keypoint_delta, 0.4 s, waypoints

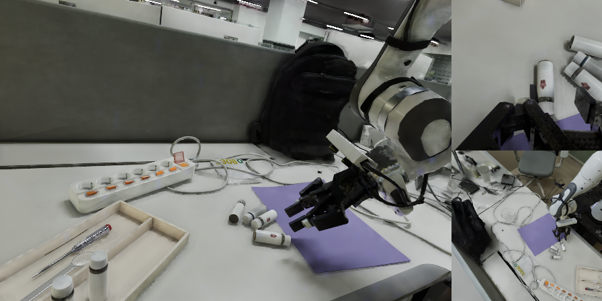R 196 300 463, -71 71 2, 2 0 100, 47. Camera 366, 6 36 93, 98 -18 0

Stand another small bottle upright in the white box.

R486533495500500505500500496
